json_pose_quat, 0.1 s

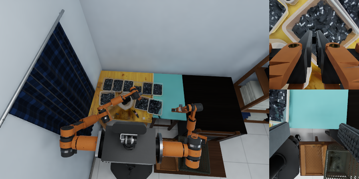R 377 -405 215, 25 0 -97, -3 -100 0, 73. L 521 -49 126, 16 -20 -97, -77 -63 1, 6. Camera -105 -35 1535, 46 3 -89, 6 -100 0
{"right": {"position": [0.377, -0.405, 0.215], "rotation": [0.000, -0.992, 0.015, -0.127], "gripper": 0.073}, "left": {"position": [0.521, -0.049, 0.126], "rotation": [0.057, 0.897, -0.424, 0.115], "gripper": 0.006}}

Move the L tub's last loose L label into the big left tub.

{"right": {"position": [0.378, -0.405, 0.215]}, "left": {"position": [0.524, 0.013, 0.150], "rotation": [0.035, 0.895, -0.438, 0.074], "gripper": 0.000}}
